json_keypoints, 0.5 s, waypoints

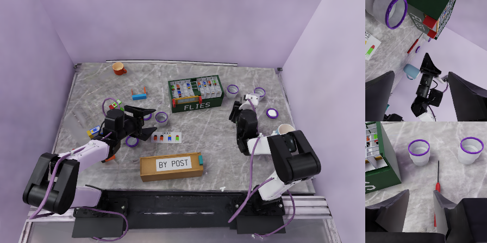R 408 -266 109, 97 -12 -22, -14 -99 -4, 39. L 326 116 146, 71 -55 -44, 52 -1 85, 82. Camera -164 16 965, 51 -3 -86, -1 -100 2
{"right": {"points": [291.7, -250.8, 135.3, 411.8, -236.5, 110.3, 403.8, -294.9, 107.7]}, "left": {"points": [240.8, 182.7, 198.7, 352.3, 115.8, 189.3, 299.1, 116.7, 102.6]}}

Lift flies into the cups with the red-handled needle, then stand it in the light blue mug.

{"right": {"points": [288.9, -265.1, 103.9, 409.5, -261.2, 77.0, 396.8, -318.8, 76.7]}, "left": {"points": [240.8, 182.8, 198.6, 352.2, 115.9, 189.2, 299.1, 116.6, 102.6]}}
